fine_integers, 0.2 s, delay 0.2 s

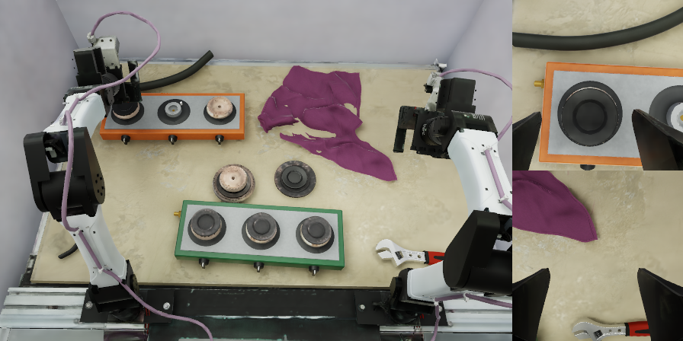R 337 -355 163, 54 -8 -84, -15 -99 0, 87. L 528 384 132, 80 6 -60, 7 -100 0, 87. Camera -175 32 962, 49 -1 -87, 1 -100 1
33665,-35478,16330,29652,-2288,8738,8669,52816,38421,13193,-27781,-1052,-13987,8720

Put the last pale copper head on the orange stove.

33674,-35481,16310,29653,-2291,8736,8786,49184,33792,18287,-26959,1238,-17036,8820
